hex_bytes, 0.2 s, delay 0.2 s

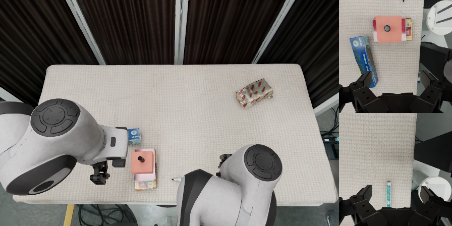R 171 725 68, 0 100 -1, 0 -1 -100, 85. L -180 644 123, -1 100 -2, 1 -2 -100, 85. Camera 872, 0 92 39, 100 0 0

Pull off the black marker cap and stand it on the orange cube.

7F480A8047F87FC7FA0157F88097F78088097FE014
